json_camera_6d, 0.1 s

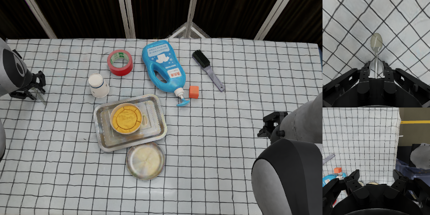R 236 107 526, -2 38 92, -3 92 -38, 85. L -475 -54 888, 0 39 92, 75 -60 26, 29. Camera 834, 1 -37 -93
{"right": {"position": [0.236, 0.107, 0.526], "rotation": [0.999, 0.032, 0.006, -0.027, 0.923, -0.383], "gripper": 0.085}, "left": {"position": [-0.475, -0.054, 0.888], "rotation": [-0.658, -0.693, 0.295, 0.753, -0.604, 0.262], "gripper": 0.029}}

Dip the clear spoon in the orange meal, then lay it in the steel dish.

{"right": {"position": [0.236, 0.107, 0.526], "rotation": [0.999, 0.032, 0.006, -0.027, 0.923, -0.383], "gripper": 0.085}, "left": {"position": [-0.478, -0.055, 0.898], "rotation": [-0.653, -0.704, 0.281, 0.758, -0.602, 0.253], "gripper": 0.029}}
